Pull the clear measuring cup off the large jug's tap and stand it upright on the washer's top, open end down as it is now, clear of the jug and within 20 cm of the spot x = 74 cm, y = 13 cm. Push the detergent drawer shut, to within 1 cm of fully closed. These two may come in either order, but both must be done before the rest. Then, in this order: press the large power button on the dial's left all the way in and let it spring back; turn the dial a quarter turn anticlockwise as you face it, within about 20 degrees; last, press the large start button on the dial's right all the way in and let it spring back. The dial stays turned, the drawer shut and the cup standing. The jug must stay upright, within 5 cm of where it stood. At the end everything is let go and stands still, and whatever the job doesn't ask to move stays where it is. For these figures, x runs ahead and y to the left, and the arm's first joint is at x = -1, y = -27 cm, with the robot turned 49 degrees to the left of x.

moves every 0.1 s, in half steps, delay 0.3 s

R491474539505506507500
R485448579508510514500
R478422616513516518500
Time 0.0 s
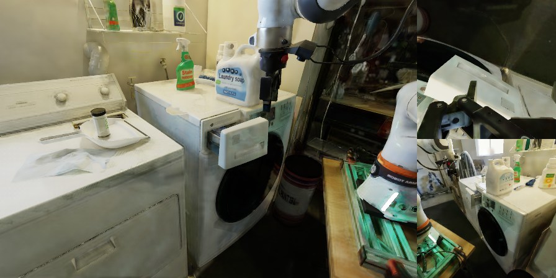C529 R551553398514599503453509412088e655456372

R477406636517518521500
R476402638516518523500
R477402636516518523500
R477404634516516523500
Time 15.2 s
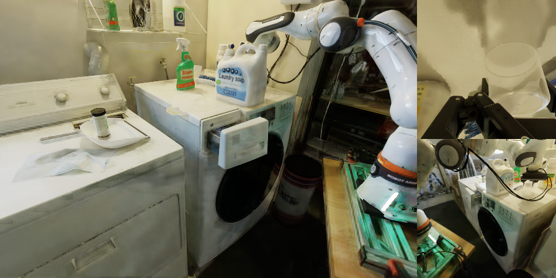C529 R537567557452588509480499402063e620500443

R500514510
R500508510
R501508508
R501508508
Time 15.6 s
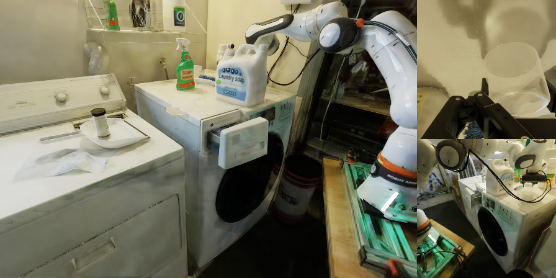C529 R538570557452587509480499402063e620501443

R501508508
R503508507
R503508505
R504506503
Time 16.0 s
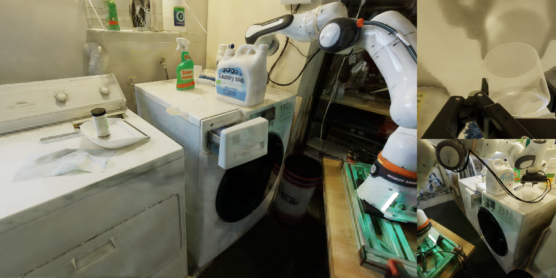C529 R537570558452587510480500402063e620501444

R504506501
R504506501
R504506501
R504506499500498498517
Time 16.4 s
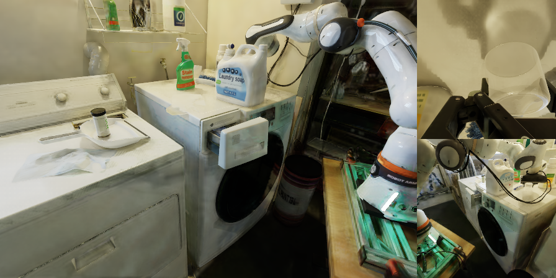C529 R537570559451586511479500402063e620501444

R504506499500498498517
R504506499500498498517
R504502501500500500511
R523450498
R544402493
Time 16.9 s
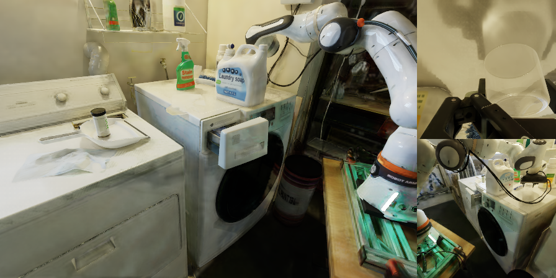C529 R538571558451587510480500402073e621501444

R552362479502502500460
R557338461502502498460
R537330435505504495460
R518334420510508491460
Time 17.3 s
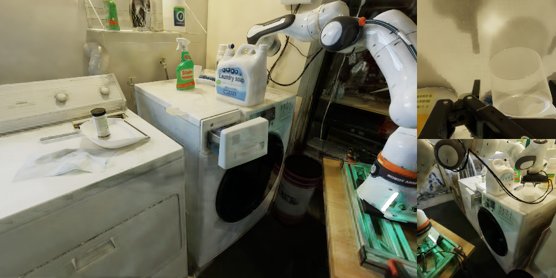C529 R541567560451586512479502402078e622498443

R503344411512514488460
R495352410516518487460
R492354413518520487463
R494356418520522487473
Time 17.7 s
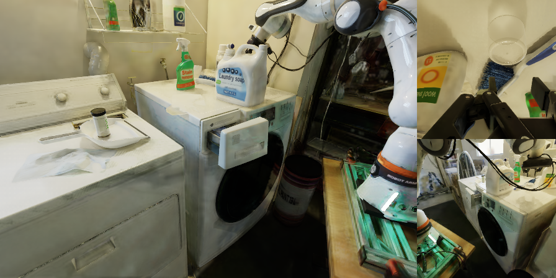C529 R544543556450585518477508403042e626485435

R492360415522524490483
R490362415524524490493
R480376401524524492500
R472388392524524492500
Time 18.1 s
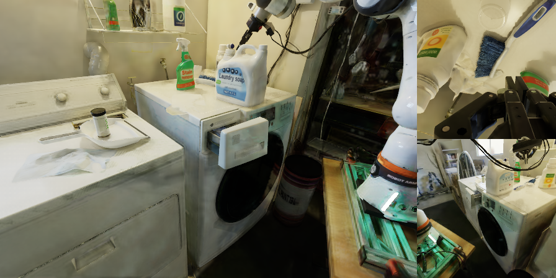C529 R540520545457585531472520406004e627473421

R470424391519522493500
R471452398517520495500
R475474407515520496500
R489486435510516500500
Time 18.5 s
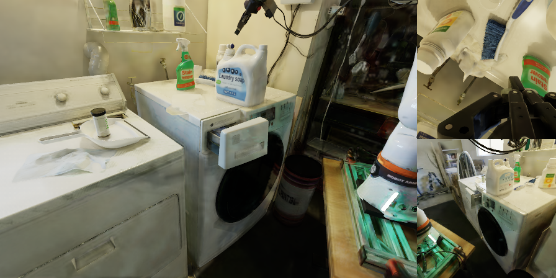C529 R534502532464582545466533412000e629466408

R488498439510514500500
R484506436508514501500
R478512427510514500500
R480508438508512501500
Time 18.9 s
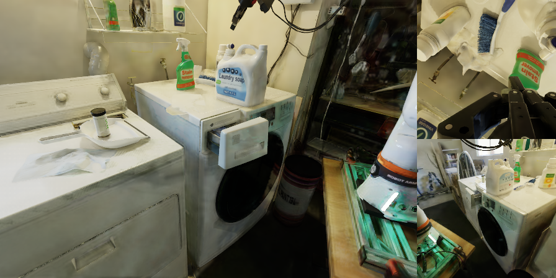C529 R527499518469579553462540417000e631462399

R481512436508512501500
R483518436508512503500
R481524432508512501500
R487518443506510503500
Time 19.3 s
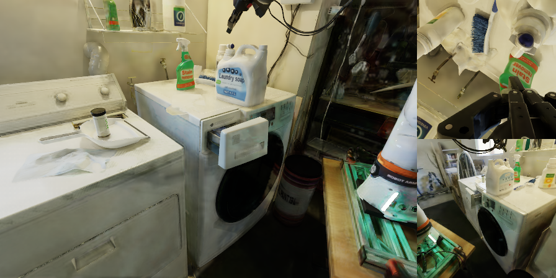C529 R522503508472578556460544420000e632461396

R492518440508510503500
R497518437510510504500
R498522429512510502500
R502514440510510502500
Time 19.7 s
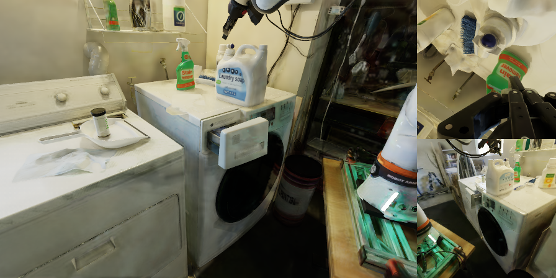C529 R517509499474577559459547421000e633460393

R508516439510510502500
R515516438512510502500
R520522430514510502500
R520512443511510504500
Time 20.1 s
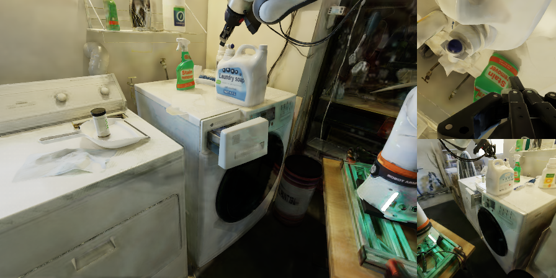C529 R515515488476575562459550424000e634459389

R529512440511508504500
R537510439514508502500
R542514432516508503500
R538506446514508502500
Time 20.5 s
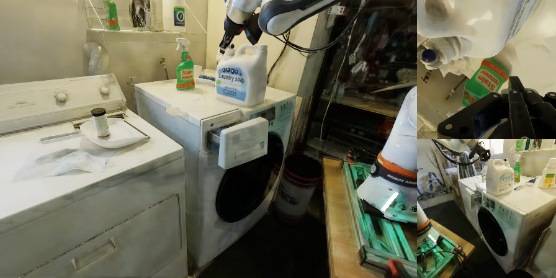C529 R515521478478572566460555427000e636458386

R546506445516508503500
R554504446518508503500
R563508442520508501500
R555498453516508503500
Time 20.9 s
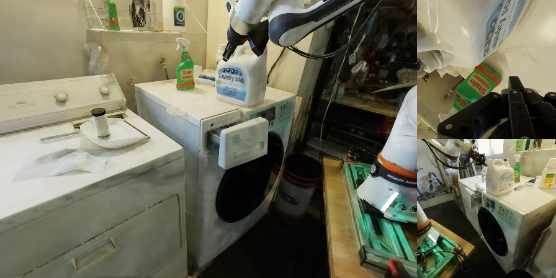C529 R518527468479569569461559429000e641457381

R561496454516508503500
R565494454518510503500
R570498447522510502500
R558492457520510503500
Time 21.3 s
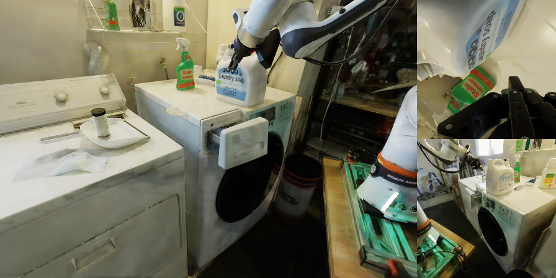C529 R524533458479565573463564432000e646457376

R558490455520508503500
R561490454522508504500
R564492448522508504500
R554486458519508505500
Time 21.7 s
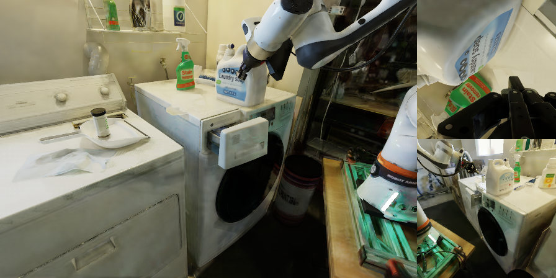C529 R532539449480562576465568436000e651457371

R551490460519506505500
R551494460521506508500
R554502455521506506500
R545494463519506507500
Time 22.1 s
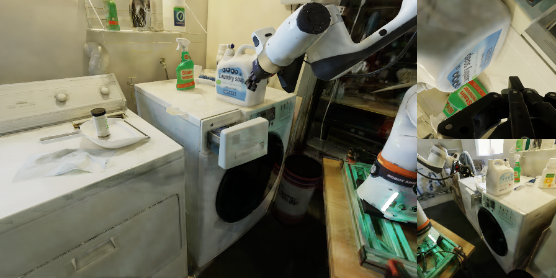C529 R539544441482557580467573440000e657457366

R540500466519506509500
R536508470519506509500
R536518468517504509500
R531530471517504509500
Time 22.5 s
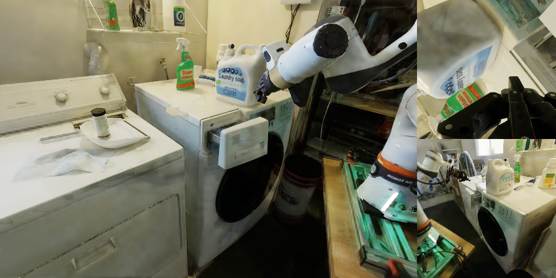C529 R547550433483553583469577444000e661458362

R527536474514504511500
R518532481512504512500
R509542485510504512500
R502548488508504512500
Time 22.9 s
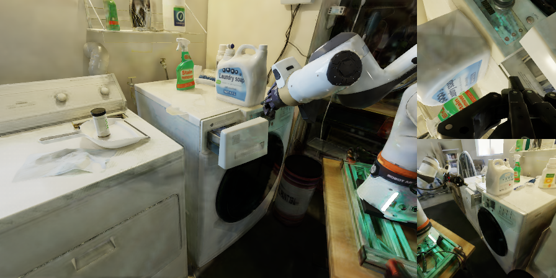C529 R554559428483550585471580447000e662459360

R495548491508504512500
R493554493506504511500
R489554494506504511500
R487552496506506511500
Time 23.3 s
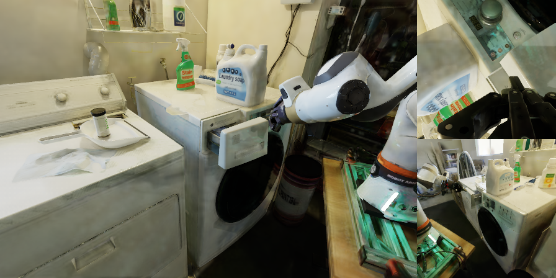C529 R559570424483548586471581449000e658458361

R482532501504506511500
R477524502504504511500
R473516504506504513500
R469510503506504513500
